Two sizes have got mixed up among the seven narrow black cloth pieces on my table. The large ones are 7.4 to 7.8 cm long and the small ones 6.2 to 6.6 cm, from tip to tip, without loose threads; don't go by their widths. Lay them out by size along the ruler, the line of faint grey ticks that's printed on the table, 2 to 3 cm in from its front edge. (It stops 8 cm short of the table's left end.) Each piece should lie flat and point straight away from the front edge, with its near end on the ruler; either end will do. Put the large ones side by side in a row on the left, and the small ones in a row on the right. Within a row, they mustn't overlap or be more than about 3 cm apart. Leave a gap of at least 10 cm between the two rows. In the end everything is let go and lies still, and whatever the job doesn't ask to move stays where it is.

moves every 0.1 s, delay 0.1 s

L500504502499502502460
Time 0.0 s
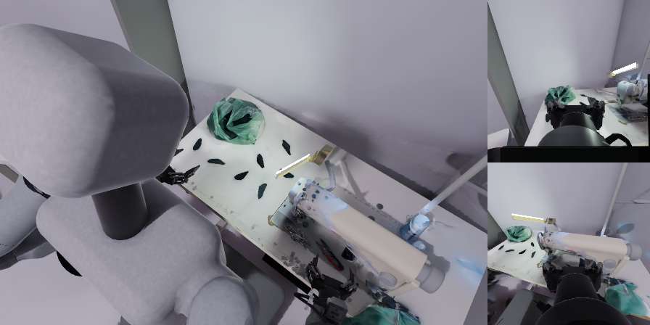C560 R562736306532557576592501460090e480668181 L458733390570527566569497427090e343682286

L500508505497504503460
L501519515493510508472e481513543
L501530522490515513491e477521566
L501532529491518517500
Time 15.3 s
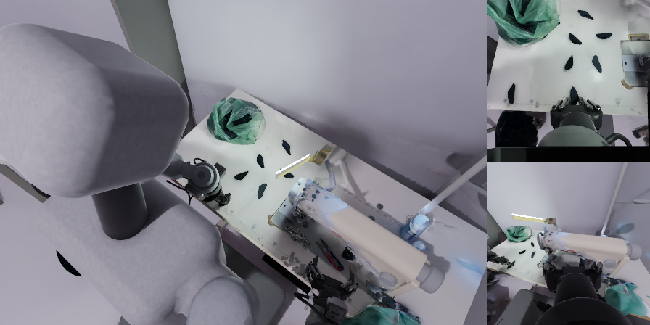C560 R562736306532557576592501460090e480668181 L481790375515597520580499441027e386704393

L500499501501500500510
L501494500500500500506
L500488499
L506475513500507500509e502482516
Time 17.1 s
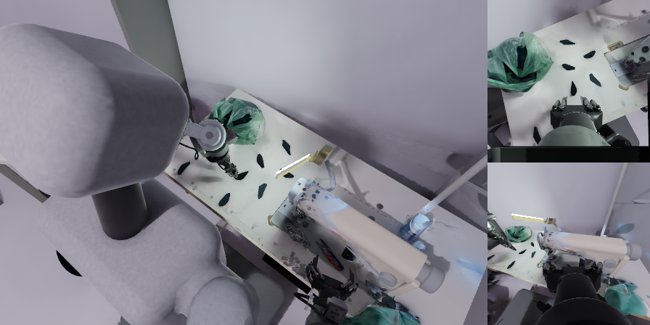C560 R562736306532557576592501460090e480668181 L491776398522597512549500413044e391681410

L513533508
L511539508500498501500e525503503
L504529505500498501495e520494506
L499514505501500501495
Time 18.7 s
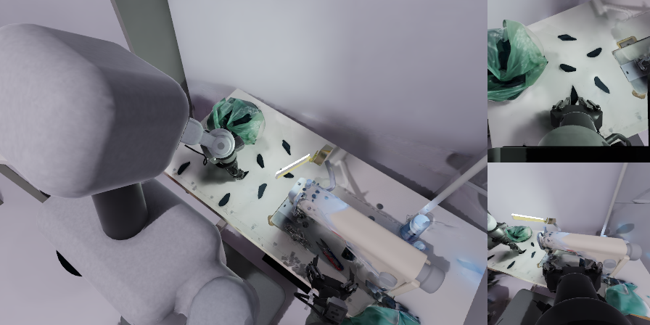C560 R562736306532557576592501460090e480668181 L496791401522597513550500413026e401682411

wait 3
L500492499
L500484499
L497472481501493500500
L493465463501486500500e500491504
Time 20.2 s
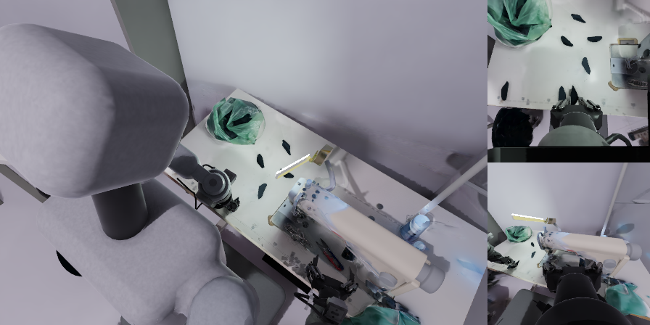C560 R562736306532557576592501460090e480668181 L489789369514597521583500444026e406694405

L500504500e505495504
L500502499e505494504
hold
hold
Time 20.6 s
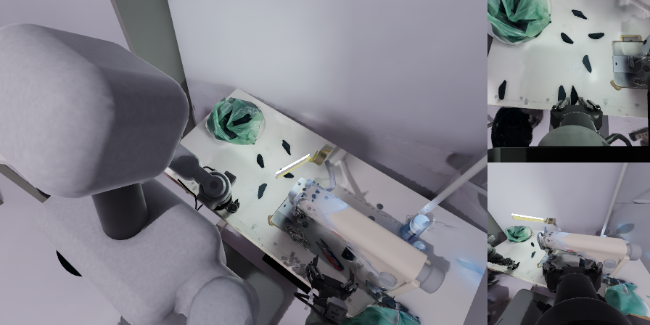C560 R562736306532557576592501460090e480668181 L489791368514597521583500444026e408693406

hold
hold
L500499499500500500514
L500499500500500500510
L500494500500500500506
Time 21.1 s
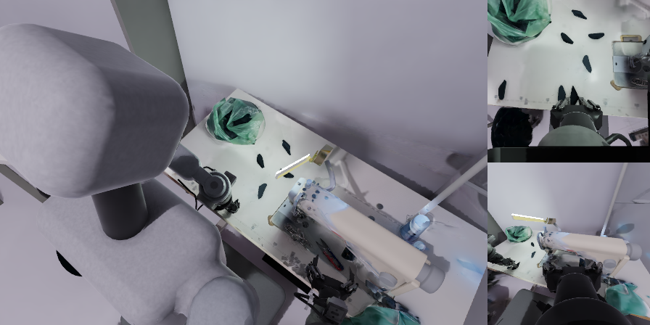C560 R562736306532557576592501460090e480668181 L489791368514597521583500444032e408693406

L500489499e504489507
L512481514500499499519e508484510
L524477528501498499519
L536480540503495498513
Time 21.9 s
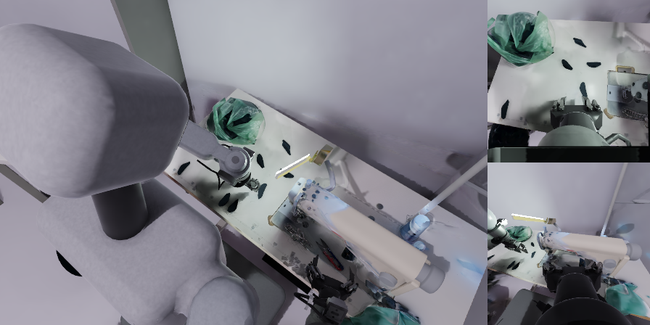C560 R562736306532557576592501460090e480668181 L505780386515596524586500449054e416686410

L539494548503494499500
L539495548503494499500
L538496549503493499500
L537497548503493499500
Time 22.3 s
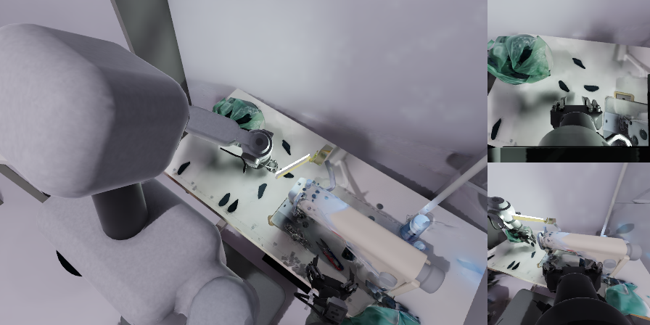C560 R562736306532557576592501460090e480668181 L521778404514595529590500456054e427684409

L536497548503494499500
L531498541502495499500
L525499536502495499500
L514501523501496500500
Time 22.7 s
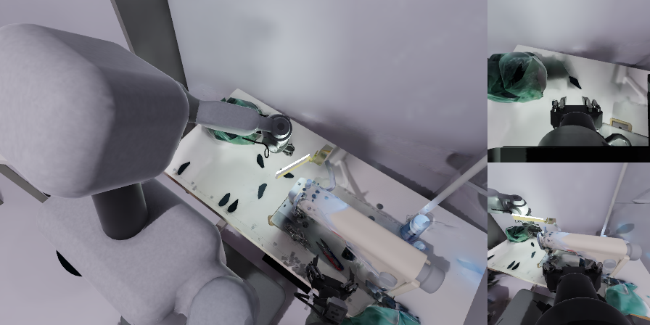C560 R562736306532557576592501460090e480668181 L538777422514593533593499463054e440682405

L506501513
L502501505
hold
hold
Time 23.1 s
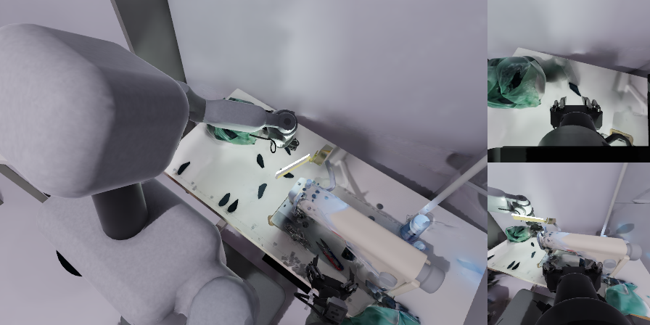C560 R562736306532557576592501460090e480668181 L541778427512593534594500466054e445682404

hold
L505507510
L509515521
L505528526
L502537525
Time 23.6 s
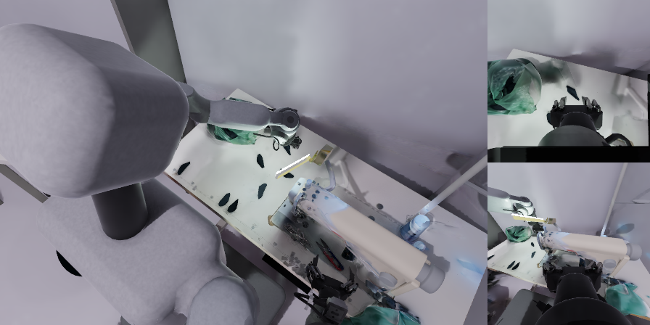C560 R562736306532557576592501460090e480668181 L544780430514593533593499465054e447682402

L498529515501499501495
L495515508501499501495
L497506503500499501495
L499503500500500501495
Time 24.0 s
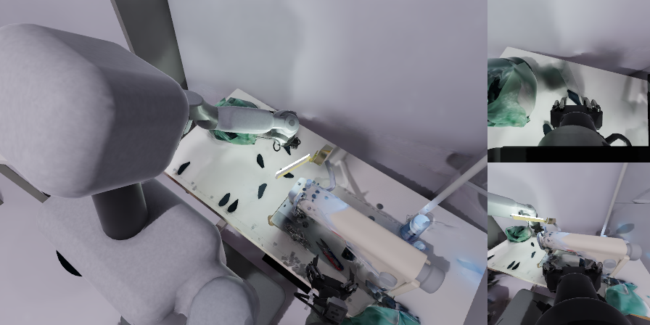C560 R562736306532557576592501460090e480668181 L545790437513593534594499465050e453686397

L499502499500500500495
L498501500500500500495
L498501500500500500495
L498501500500500500495
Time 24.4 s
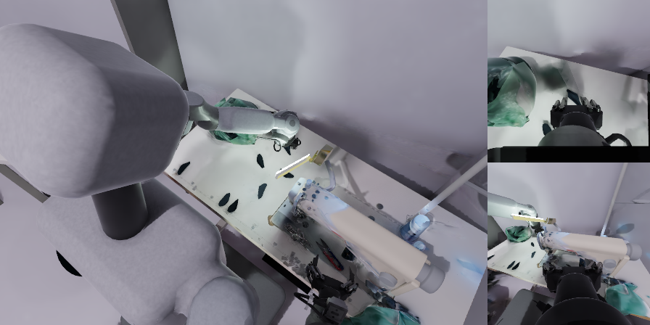C560 R562736306532557576592501460090e480668181 L545791436513593534594499465044e453686396

L499501500500500500495
L499501500500500500495
L499500500500500500495
L499500500500500500495
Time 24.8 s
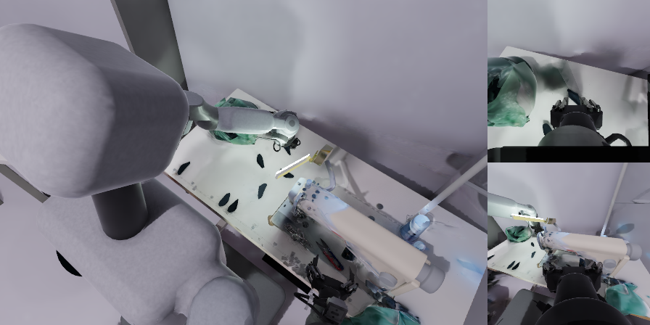C560 R562736306532557576592501460090e480668181 L545791436513593534594499465037e453686397

L500500500500500500495
L500500500500500500495
L500500500500500500495
L500500500500500500495
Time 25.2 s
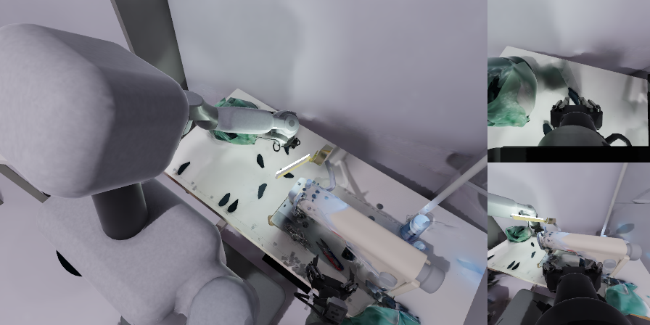C560 R562736306532557576592501460090e480668181 L545791437513593534594499465031e453686397

L500500500500500500495
L500500500500500500495
L500500500500500500495
L500500500500500500495
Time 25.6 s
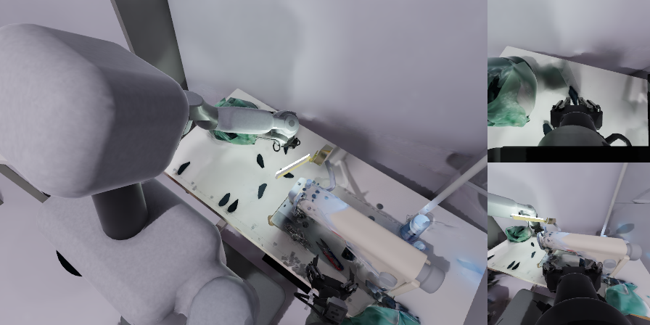C560 R562736306532557576592501460090e480668181 L545791437513593534594499465025e453686397

L500500500500500500495
L499493499500500500495
L499485499500500500508
L483476486501506500500
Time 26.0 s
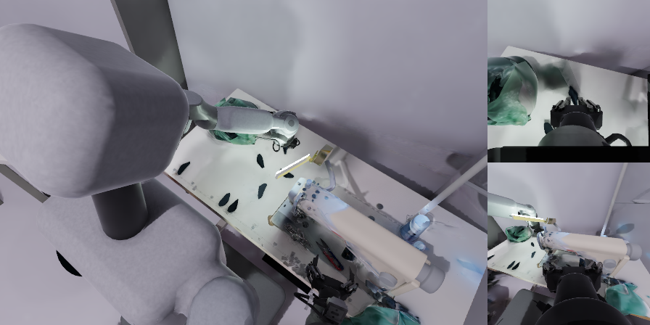C560 R562736306532557576592501460090e480668181 L544790436513593534594500465024e452686397

L467472473500511500500
L455480464499514500500
L454484461499514499500e434502518
L447490464500514499500e432504511
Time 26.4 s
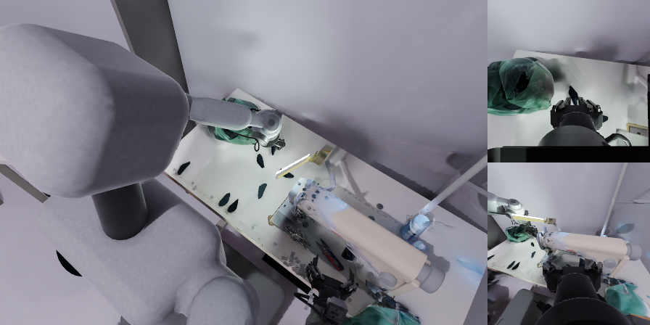C560 R562736306532557576592501460090e480668181 L531781430516593533590501455024e434682408

L445493466499514499500
L444495470499514500500
L443496473499513500500
L440499475499512500500e436490495
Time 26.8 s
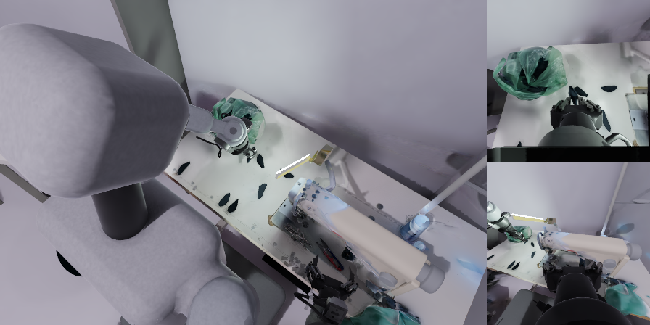C560 R562736306532557576592501460090e480668181 L504778418523593530578501438024e403680412

L440500478499512500500e436488490
L439501480498512500500
L439501484499511500500
L437505486499510500500
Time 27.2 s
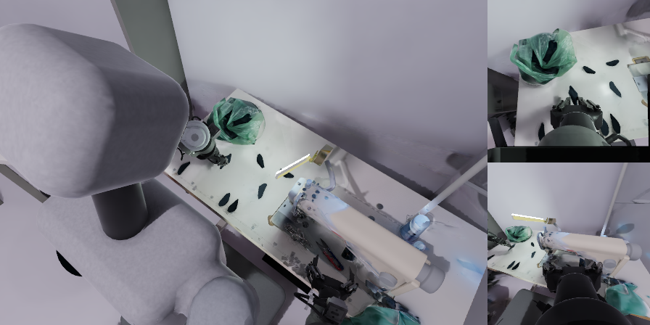C560 R562736306532557576592501460090e480668181 L479779411528593525566500425024e378673408

L437507486499510500500
L438511491500509501500
L441514492499508501500
L462520496499505501500
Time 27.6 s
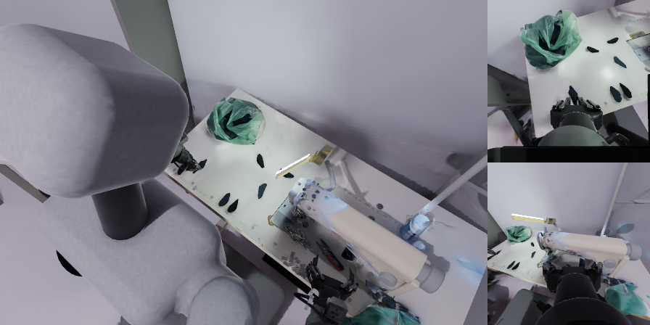C560 R562736306532557576592501460090e480668181 L454782407531593520555500416024e358663401

L480525499
L495518500
L496511500
L501504501
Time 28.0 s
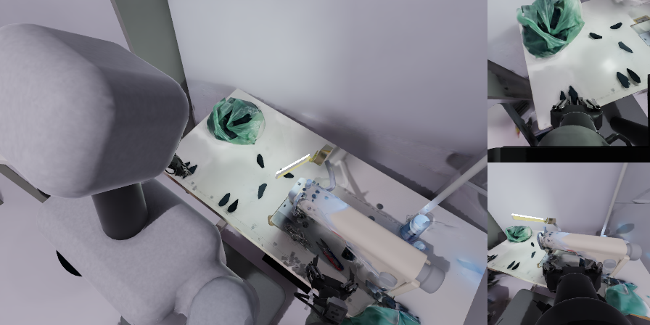C560 R562736306532557576592501460090e480668181 L446790407531593519552500415024e355662398

hold
hold
hold
hold
L500499500500500500514
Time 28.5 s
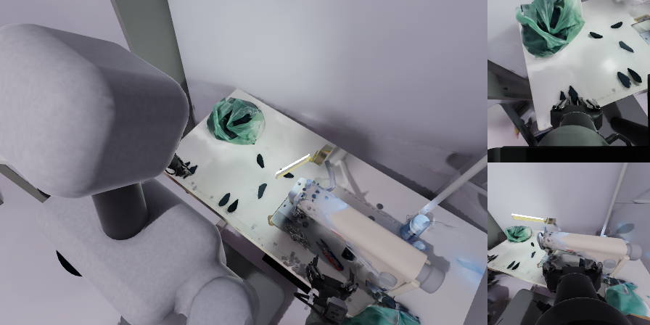C560 R562736306532557576592501460090e480668181 L446791407531593519552500415024e355663398

L500499500500500500510
L500494500500500500506
L500488500
L520481501500507499510
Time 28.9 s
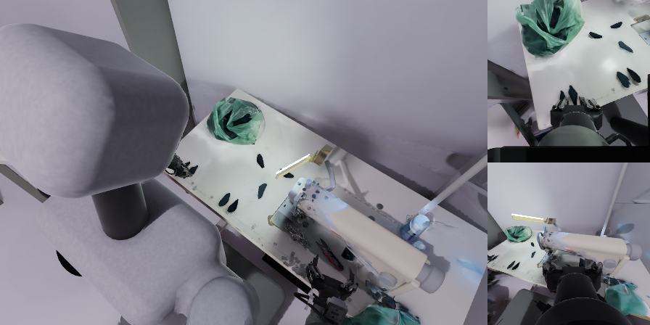C560 R562736306532557576592501460090e480668181 L445789406531593519552500415034e356662399

L539477502500514499510
L554479503501517499506
L557485504501518499500
L558489505501519499500
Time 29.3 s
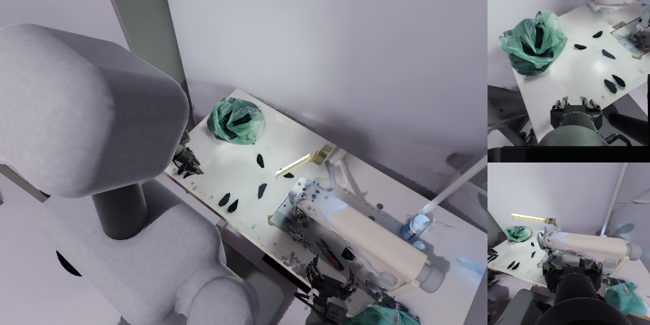C560 R562736306532557576592501460090e480668181 L461782406534593511534499406043e362664403

L556491507501519500500
L557493506501519500500
L556494507501519500500e556493523
L555496507501519500500e560487521
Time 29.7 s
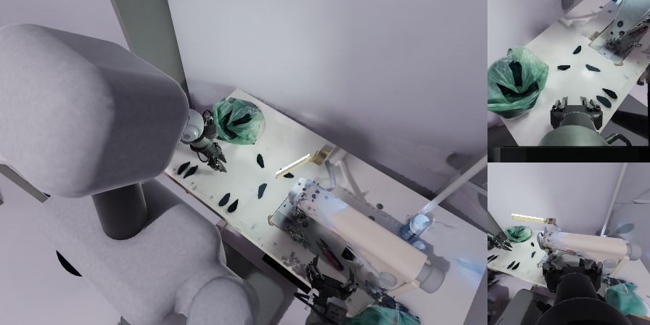C560 R562736306532557576592501460090e480668181 L482779405537593502508499400043e378667410

L555495510502519500500
L554497509501518500500
L555497509501518500500
L554498510502518500500e569484501
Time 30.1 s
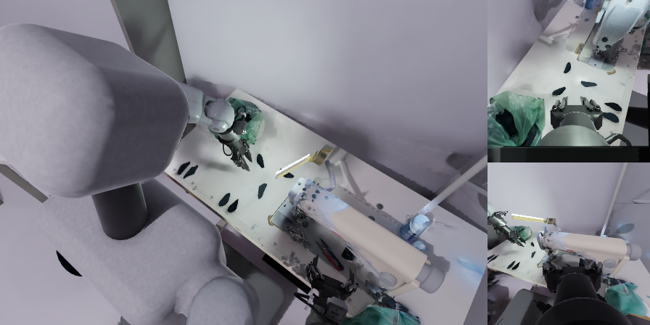C560 R562736306532557576592501460090e480668181 L508777405536593489475498403043e407663417

L555498510502518500500e570484496
L545499511502515501500
L538500512502512500500
L522501510501507500500
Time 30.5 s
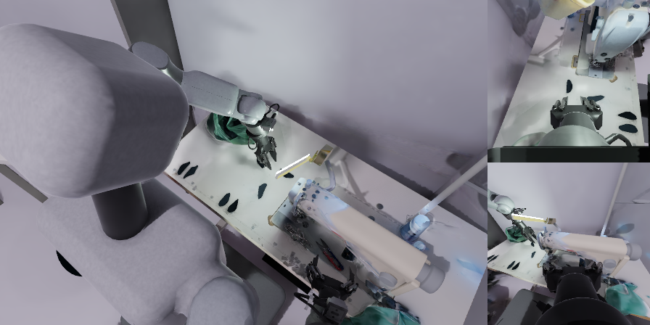C560 R562736306532557576592501460090e480668181 L529776405532593481450499413043e431659415

L511501508501502500500
L502502505
hold
hold
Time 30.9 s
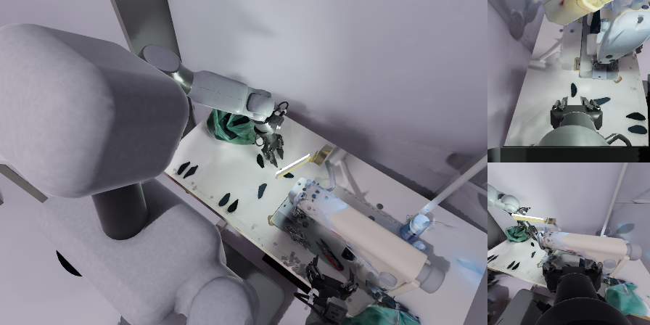C560 R562736306532557576592501460090e480668181 L534777408531593480447500415043e438660413

hold
L507510495
L515520491500501500500
L517530488
L515535492
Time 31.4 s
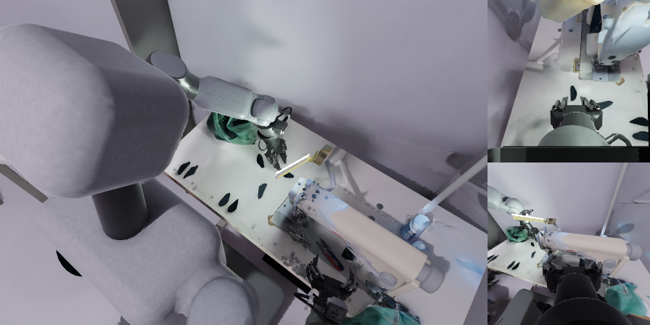C560 R562736306532557576592501460090e480668181 L538782404531593480446500416043e442663411

L508526498501500501495
L502514502501500501495
L500504505500499500490e498507499
L499502502500499500490e496506500
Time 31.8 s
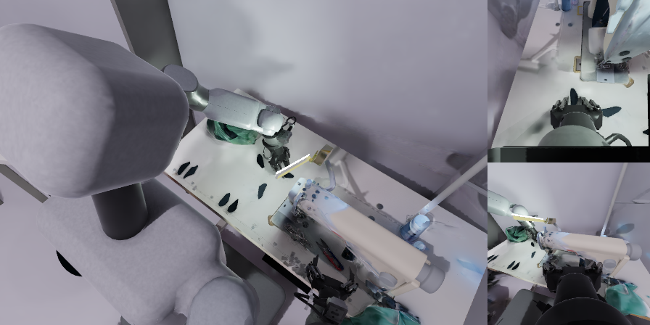C560 R562736306532557576592501460090e480668181 L541791403530593480445500416038e448670407

L500500500500499500490
L499500500500500500490
L499500500500500500490
L499500500500500500490
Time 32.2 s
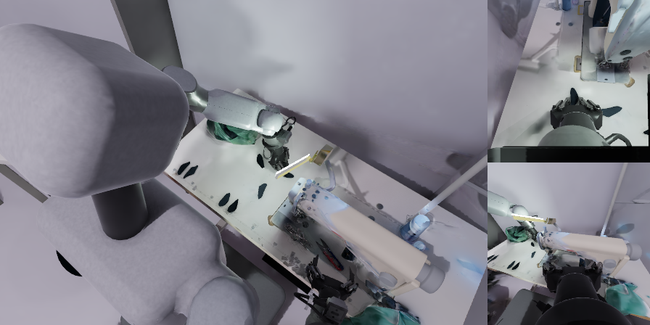C560 R562736306532557576592501460090e480668181 L541791403530593480446500416025e447671407

L500500500500500500490
L500500500500500500495
L500500500500500500495
L500492500500499500495
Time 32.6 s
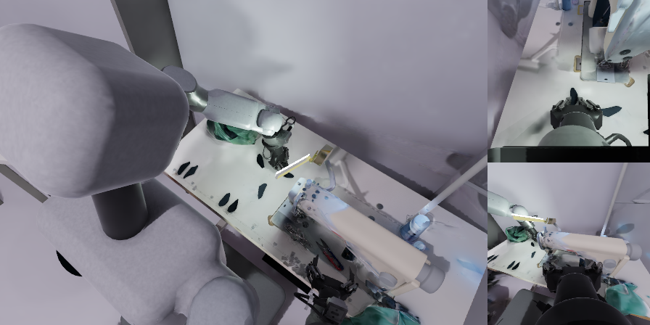C560 R562736306532557576592501460090e480668181 L541791403530593480446500416023e447671407

L499485499500499500505
L490477489500489499500
L480473478500478499500
L472479464498476500500
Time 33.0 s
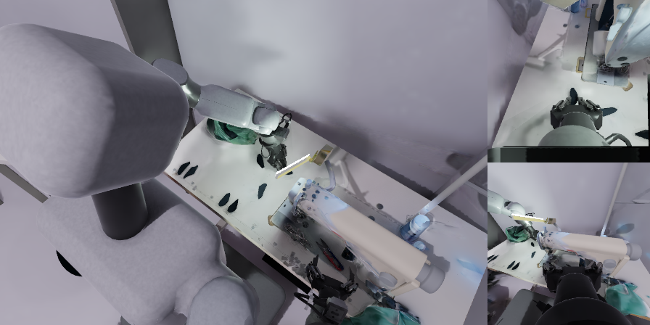C560 R562736306532557576592501460090e480668181 L537785403533593487459501409023e440668411

L473484457498476499500
L471490458498475499500e473497507
L468493463499475500500e475507502
L468496464499475500500
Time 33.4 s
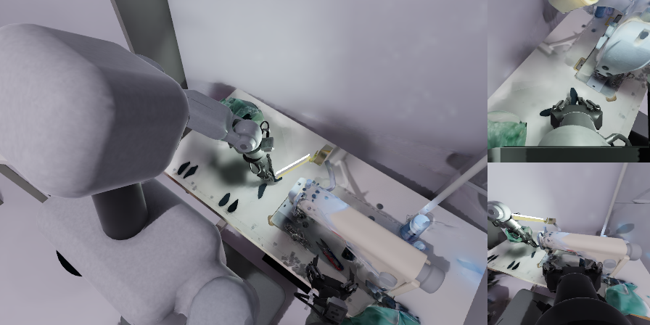C560 R562736306532557576592501460090e480668181 L528780392537593498494500400023e425669415

L469497462499475500500
L471498462499474500500
L471500463498474499500e494521492
L470503464498474499500e496524490
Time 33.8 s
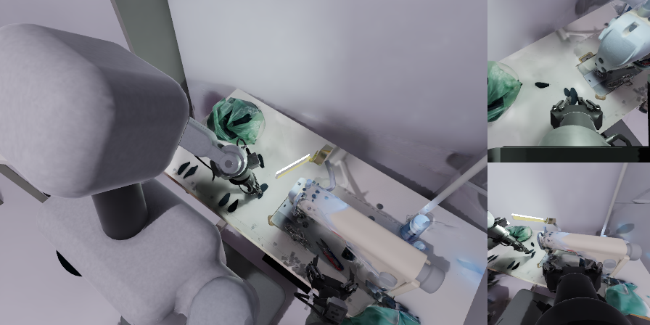C560 R562736306532557576592501460090e480668181 L513779378534593515539501408023e416681412

L468506466499474500500
L471511464498475500500
L473515466498476500500
L483522478499485500500
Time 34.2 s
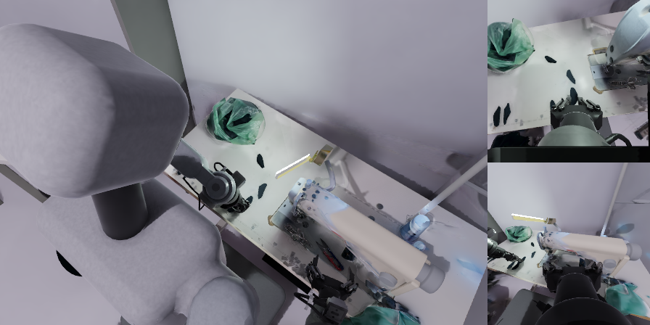C560 R562736306532557576592501460090e480668181 L502781368527593526569500427023e415690407

L492527487499494501500
L497520498
L499511499e508497502
L501504500e507494504
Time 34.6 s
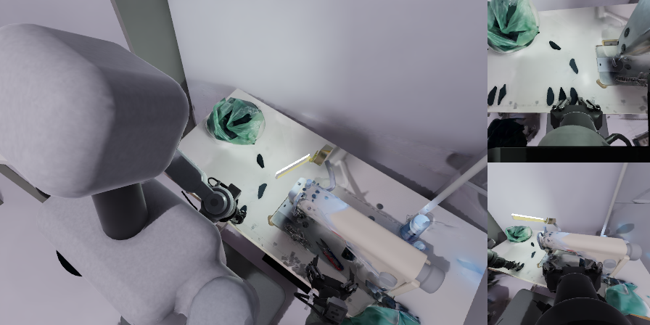C560 R562736306532557576592501460090e480668181 L497790362522593528579500438023e416698402

L501501502
hold
hold
L501500500500500500514
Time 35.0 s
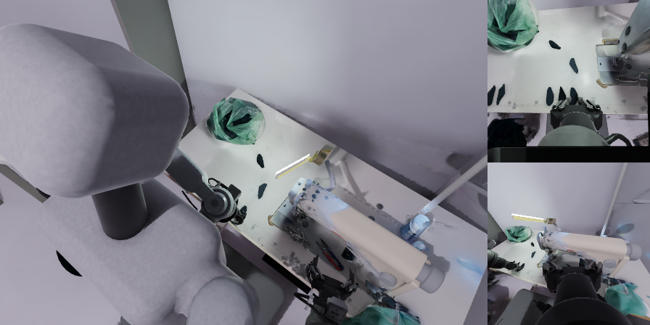C560 R562736306532557576592501460090e480668181 L497791362522593528579500438023e417697403

L501500500500500500510
L501494500500500500506
L500489500e506489507
L499481517500494500512e499481512
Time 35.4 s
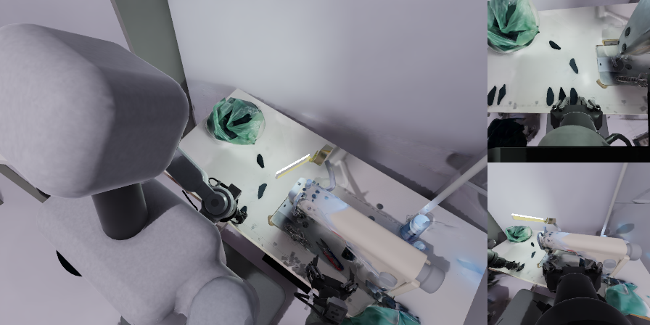C560 R562736306532557576592501460090e480668181 L497790362522593528579500438033e417696404

L497475535499489500512
L499478549499483500508
L503483553498480501500
L508488553498478501500
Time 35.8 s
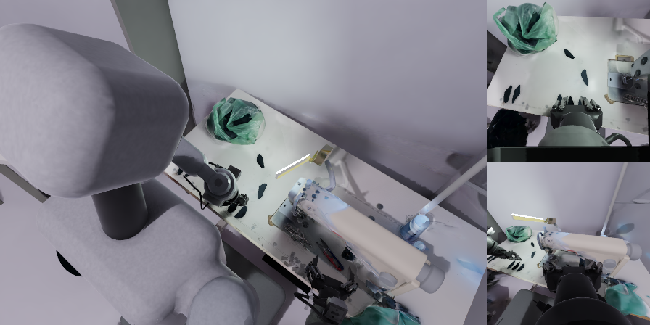C560 R562736306532557576592501460090e480668181 L496782376515594529589500454044e414689408

L513489555499477500500e505485507
L518491551498477500500e514486506
L524490550498477500500
L529493544498476500500
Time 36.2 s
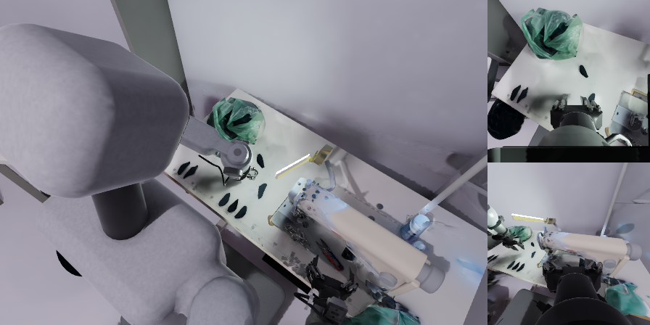C560 R562736306532557576592501460090e480668181 L502778397505596529599500485044e417684410

L532495541498476500500
L532496531498480500500e535493496
L529497525498483500500e534492496
L519499515500490500500
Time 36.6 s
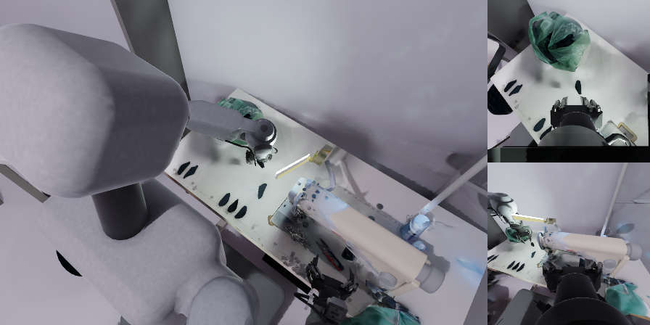C560 R562736306532557576592501460090e480668181 L514776410496597525599500516044e428684409

L508501508500494500500
L502501502
hold
hold
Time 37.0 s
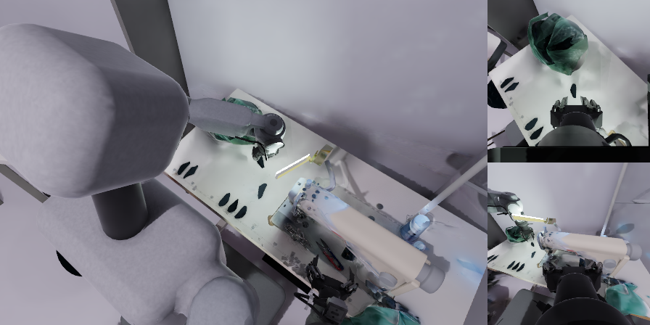C560 R562736306532557576592501460090e480668181 L518776413495597525597499523044e433683408

hold
L498511506
L497522514500499500500
L494533517500498501500
L494538515500498501500
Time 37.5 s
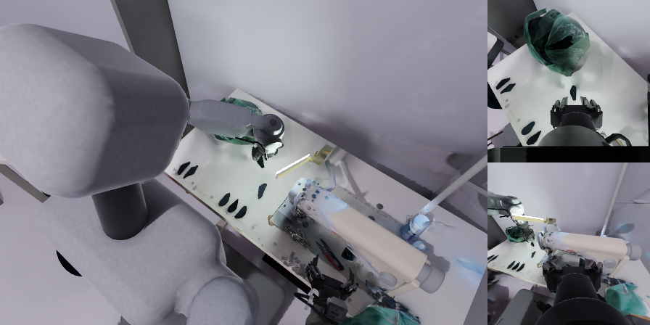C560 R562736306532557576592501460090e480668181 L518782417495597524597499524044e433685407

L495527509500499501495
L497514504500499501495
L502504501500500499490
L501502500500500499490
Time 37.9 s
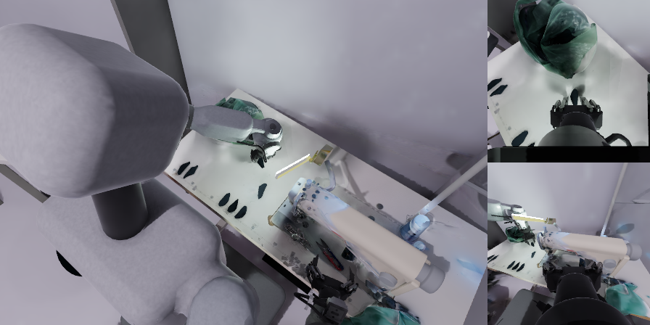C560 R562736306532557576592501460090e480668181 L516791420493597524596500526039e434689404

L499501500500500500490
L499501500500501500490
L499500500500501500490
L499500500500500500490
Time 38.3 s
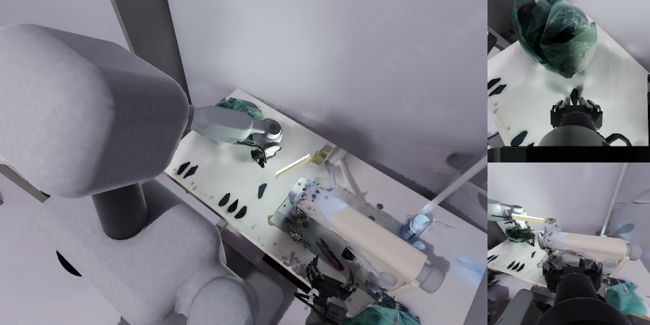C560 R562736306532557576592501460090e480668181 L517791420494597524597500526027e434689404

L500500500500500500490
L500500500500500500495
L500500500500500500495
L499493499500500500495
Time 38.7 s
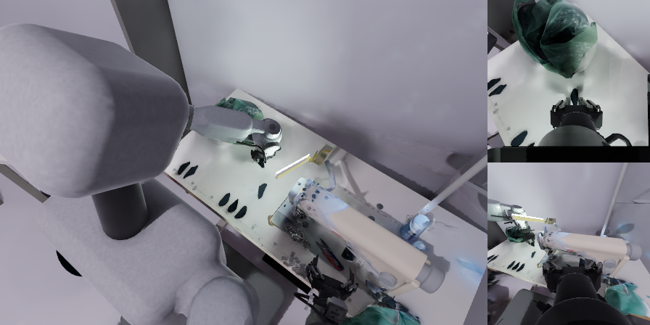C560 R562736306532557576592501460090e480668181 L516791420494597524597500526025e434689404

L498486499500501500505
L485478484500507500500
L472474468500512500500
L468479454500517500500
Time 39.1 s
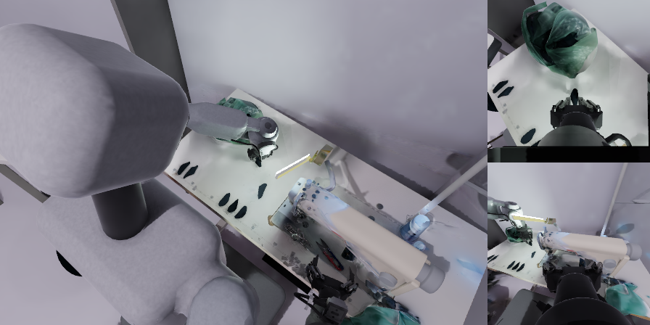C560 R562736306532557576592501460090e480668181 L511785416494597525598500521025e429686407

L471484448500519499500
L474490443499521499500
L478492442499522500500
L486495440499523500500e501491504
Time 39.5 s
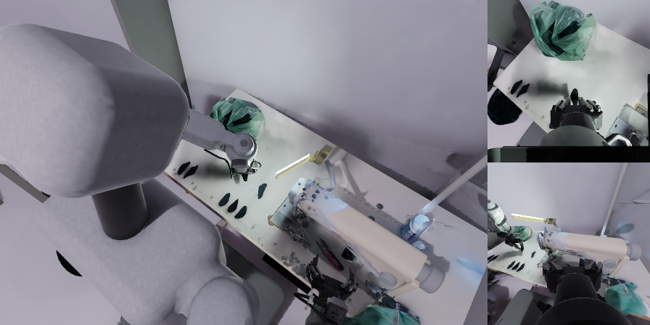C560 R562736306532557576592501460090e480668181 L500779396502597526600500493025e417683411

L491498441499523500500e512492503
L502501444500524500500
L510504443500524500500
L519510448500521500500
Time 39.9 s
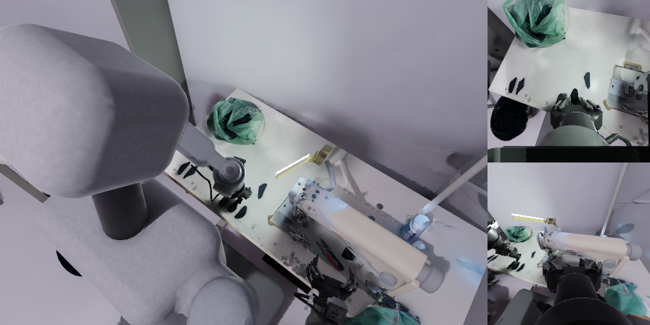C560 R562736306532557576592501460090e480668181 L498779373510597523592500461025e422682411

L523517454499519500500
L517524475500512500500e530506489
L508528492501504501500e518505492
L502519502
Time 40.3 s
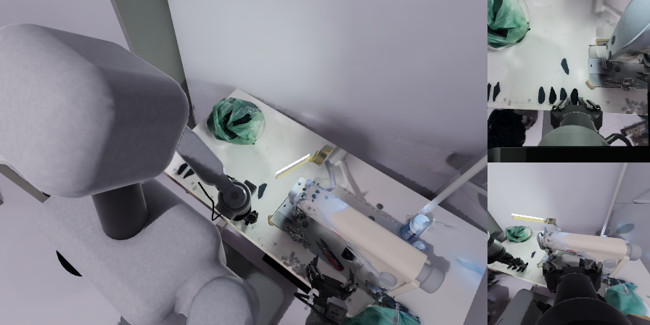C560 R562736306532557576592501460090e480668181 L505787357515597520581499441025e434685406

L501510501
L501504501
hold
hold
